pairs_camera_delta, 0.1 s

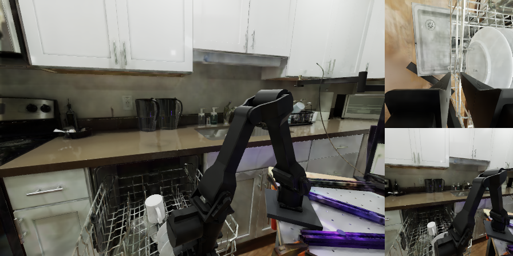R 13 363 428, -20 90 39, -32 -44 84, 15. Camera 301, 0 -98 -22

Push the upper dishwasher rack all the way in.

position x=+5 y=+12 z=-14 rotation rx=+4.0 ry=-1.3 rz=+6.0 grip=+1
